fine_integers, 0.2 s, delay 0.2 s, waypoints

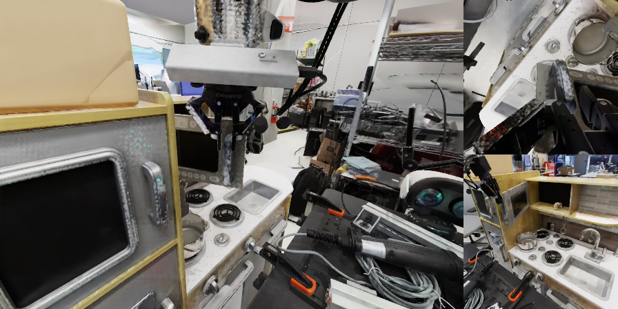R 464 150 432, 20 -24 -95, 76 65 0, 24. Camera 232 406 544, 60 -71 -36, -75 -66 5
46381,15038,43244,11896,25886,-1911,2376

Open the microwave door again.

46204,14989,43369,11789,25902,-1939,26
